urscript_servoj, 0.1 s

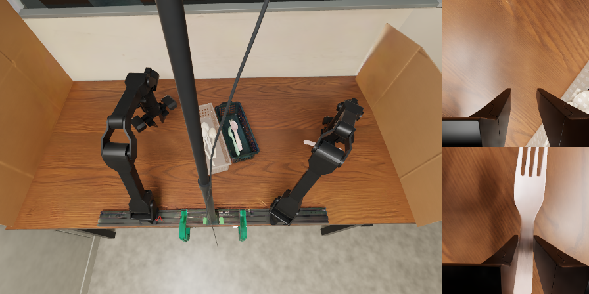R joints -36 113 85 -62 0 72, 298 -470 69, 0 -1 -100, -95 31 0, 12. L joints -3 107 97 -78 0 -46, 355 232 153, 2 0 -100, 68 -73 1, 25. Camera -171 -39 915, 48 1 -88, 1 -100 -1
servoj([-0.6362, 1.9802, 1.4892, -1.0789, 0.0042, 1.2571]) # right
rq_move(221) # right
servoj([-0.0553, 1.8746, 1.6845, -1.3614, 0.0017, -0.8058]) # left
rq_move(182) # left

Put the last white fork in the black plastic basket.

servoj([-0.6222, 1.9844, 1.4976, -1.0850, 0.0071, 1.2445]) # right
rq_move(255) # right
servoj([-0.0552, 1.8736, 1.6834, -1.3607, 0.0017, -0.8058]) # left
rq_move(180) # left
